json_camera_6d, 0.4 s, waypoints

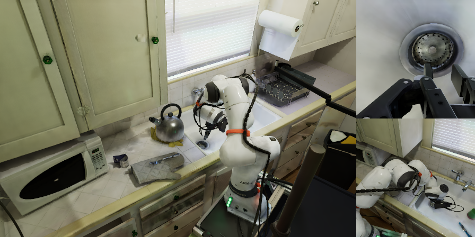R 202 136 1794, -21 74 64, -31 58 -76, 30. Camera 1105, 0 -79 -61
{"arm": {"position": [0.202, 0.136, 1.794], "rotation": [0.927, 0.358, -0.108, -0.310, 0.576, -0.757], "gripper": 0.030}}

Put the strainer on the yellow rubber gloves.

{"arm": {"position": [0.183, 0.194, 1.845], "rotation": [0.928, 0.362, -0.084, -0.295, 0.580, -0.759], "gripper": 0.030}}
